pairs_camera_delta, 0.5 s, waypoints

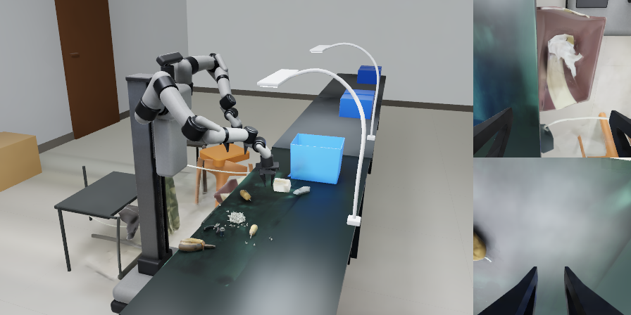R 142 117 1865, 8 93 35, 99 -4 -12, 24. L 0 -33 2092, -1 94 34, -94 -12 31, 89. Camera 833, 0 -94 -34

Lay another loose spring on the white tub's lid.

R: position x=-77 y=+65 z=-169 rotation rx=+1.3 ry=+24.1 rz=+12.8 grip=+1 | L: position x=+0 y=+0 z=+0
